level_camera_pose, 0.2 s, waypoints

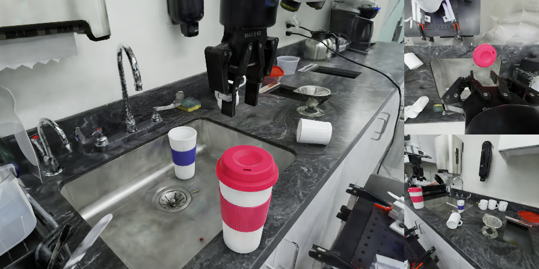R 55 157 377, -3 100 -1, -69 -3 -72, 51. Camera 410, -1 49 87, 100 2 0
R514539344497600499431497428051

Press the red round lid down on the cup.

R515537345500600500432500426052
